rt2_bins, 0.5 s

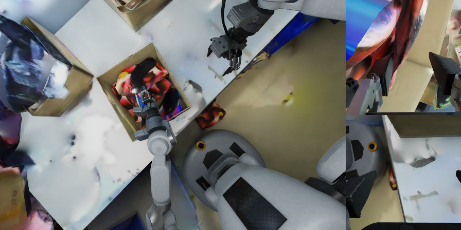R 426 -259 297, -5 44 -90, 97 -20 -15, 98. L 589 -13 176, 80 -37 -47, 49 -6 87, 47. Camera 372 -6 926, 5 -1 -100, -69 -72 -3

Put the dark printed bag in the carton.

0 128 128 128 128 128 128 1 100 166 166 123 126 130 103
